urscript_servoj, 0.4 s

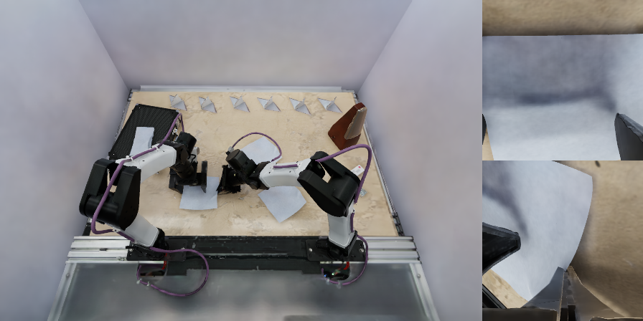R joints 53 114 62 4 -16 57, 215 108 15, 14 67 -73, 9 -74 -66, 0. L joints -17 94 52 -44 6 -19, 221 207 18, 2 -11 -99, 2 -99 11, 87. Camera -106 21 856, 48 0 -88, 0 -100 0
servoj([0.9264, 1.9904, 1.0736, 0.0719, -0.2865, 1.0008]) # right
rq_move(255) # right
servoj([-0.3012, 1.6322, 0.8996, -0.7730, 0.0981, -0.3253]) # left
rq_move(0) # left

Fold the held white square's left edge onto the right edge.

servoj([0.9247, 2.0060, 1.0788, 0.0346, -0.2641, 0.9913]) # right
servoj([-0.1397, 1.5669, 0.8692, -0.7574, 0.5281, -0.1793]) # left
rq_move(1) # left
